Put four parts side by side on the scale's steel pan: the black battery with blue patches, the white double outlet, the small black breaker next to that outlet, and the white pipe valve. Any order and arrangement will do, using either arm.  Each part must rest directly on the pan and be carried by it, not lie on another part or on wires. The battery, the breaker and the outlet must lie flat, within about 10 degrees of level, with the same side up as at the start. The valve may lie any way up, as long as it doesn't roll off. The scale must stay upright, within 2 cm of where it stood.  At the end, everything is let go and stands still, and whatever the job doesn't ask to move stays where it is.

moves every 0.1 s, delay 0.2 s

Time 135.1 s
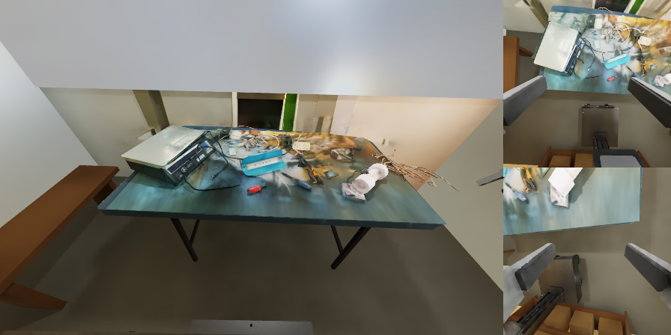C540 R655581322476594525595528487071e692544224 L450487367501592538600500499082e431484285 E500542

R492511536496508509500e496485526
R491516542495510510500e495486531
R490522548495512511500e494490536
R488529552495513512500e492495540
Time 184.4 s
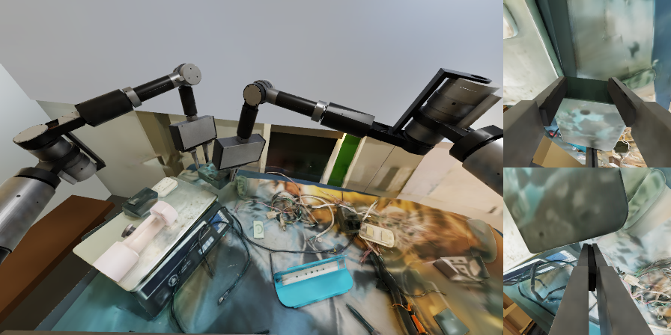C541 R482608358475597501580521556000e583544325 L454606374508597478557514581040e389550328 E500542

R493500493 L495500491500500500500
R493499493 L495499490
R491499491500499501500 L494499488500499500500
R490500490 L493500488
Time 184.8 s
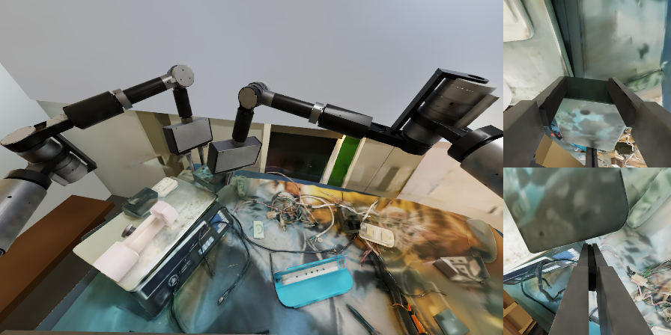C541 R479609354474597501580521557000e582544324 L451606370507597478556515582040e383551327 E500542

R491500490 L493500488
R492499492500499501500 L495500491500499500500
R492499493 L495499490
R491500491 L493499488
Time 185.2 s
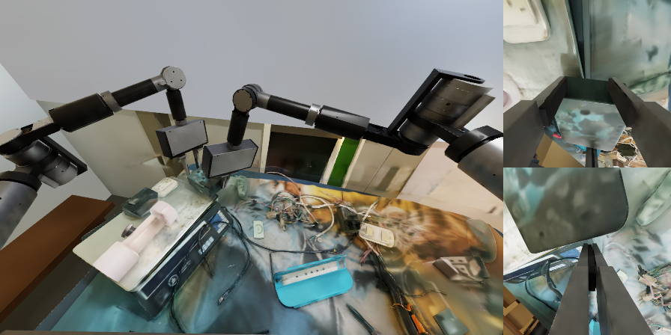C541 R476609350474597500579521558000e580544324 L447606366507597478555515582040e377551325 E500542

R490500490501499501500 L492500488500499500500
R490499490e495505500 L493500488
R493499492e495505500 L495499491
R492501492500499501500 L495501491
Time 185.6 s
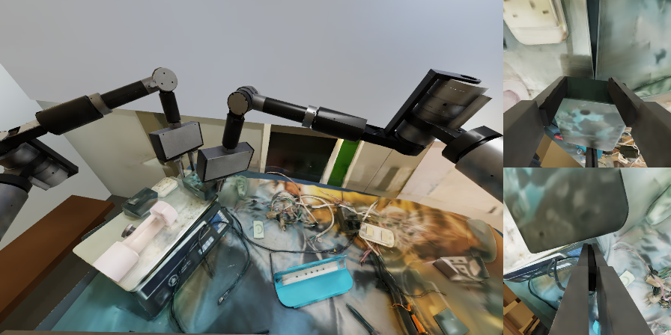C541 R473609346473596501578521559000e578544324 L444606362506597479553515583040e372552324 E500542

R491502491 L494502489499499500500
R490503490500499501500 L493503488
R491503491 L493503488500499500500
R491503490500499501500 L493503488
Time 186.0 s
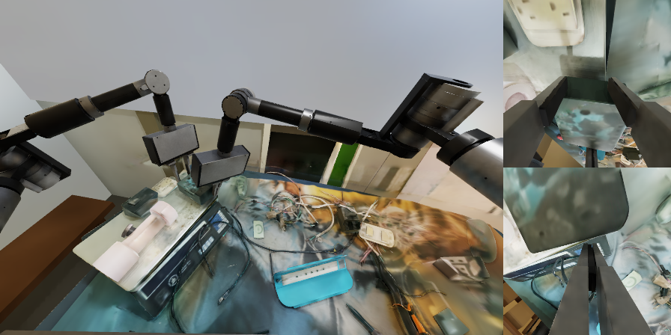C541 R470610342473596500577522560000e576545324 L441606358506597478553515584040e367553322 E500542

R491503490 L493503488500499500500
R491503490500499501500 L493503488
R491503491 L494503489
R493507494 L496507492
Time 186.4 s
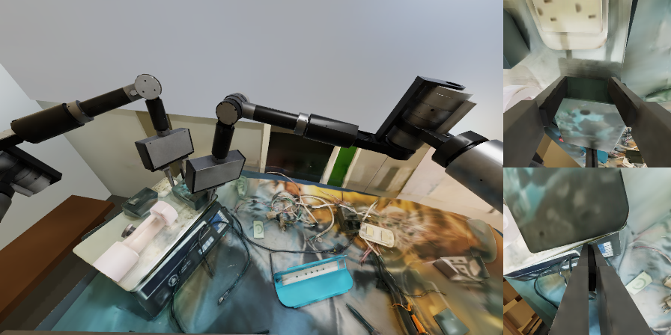C541 R466611338472596500576522561000e574546323 L437608353506598479552515584040e362554320 E500542

R495511496501499500500 L498511494500499500500
R497507498 L500507496
R498503500 L501504498
R499502501 L501503499
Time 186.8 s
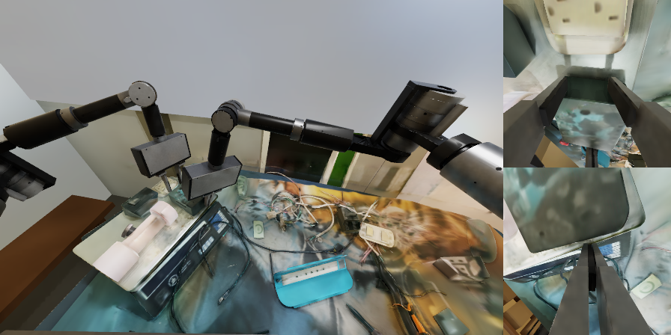C541 R464614336472596500575522562000e573548323 L435611351506598479551515585040e359556319 E500542

R503501498 L497501501
R506499496 L494499503
R505499497 L496499503
R504481498e504495500 L496481503
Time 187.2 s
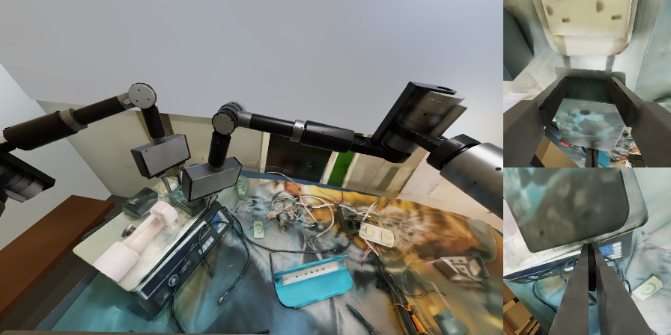C541 R464615335471596501575522562000e574548323 L435611350506597479551515585040e358556318 E500542

R505463498e503486499 L496463503
R502475499 L498474503
R500493500 L500492501
hold
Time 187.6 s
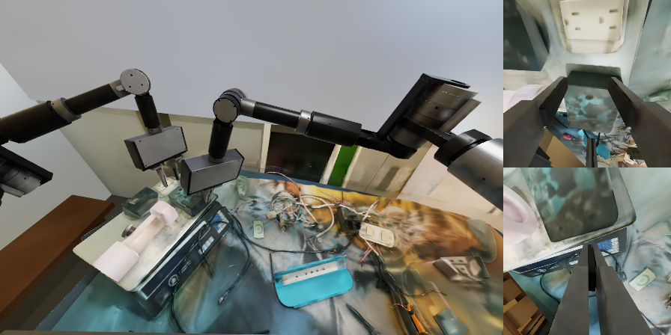C541 R465606335470595501575523562000e575545323 L434603351507597478551515584040e358553318 E500542

hold
R504483498500500500540 L496483503500500500520
R507466496499500500540 L493465505500500500520
R508460497500500500540 L493459506501500500505
